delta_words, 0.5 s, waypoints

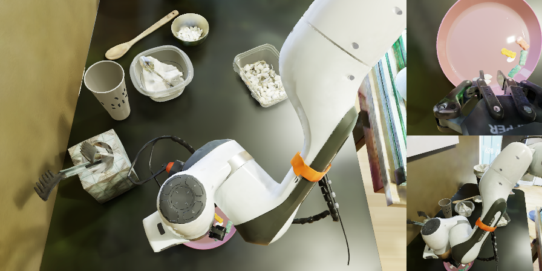R -17 788 148, 4 100 7, 93 -1 -36, 32. Camera 817, 0 89 45, 100 0 0

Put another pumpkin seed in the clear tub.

R left 2 down 14 near 4 tipnear 1 cw 1 tipleft 1
